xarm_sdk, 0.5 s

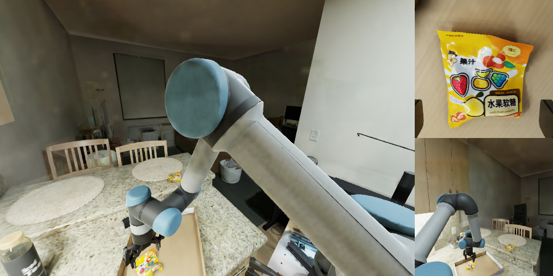R 479 372 80, 0 0 -100, 17 -99 -1, 85. Camera 29 425 694, 77 -57 -29, -59 -81 3
arm.set_servo_cartesian([479.1, 372.1, 79.6, -179.7, 0.1, 9.9])
arm.set_gripper_position(849)

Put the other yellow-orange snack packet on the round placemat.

arm.set_servo_cartesian([478.0, 371.8, 78.7, -179.7, 0.1, 10.0])
arm.set_gripper_position(850)
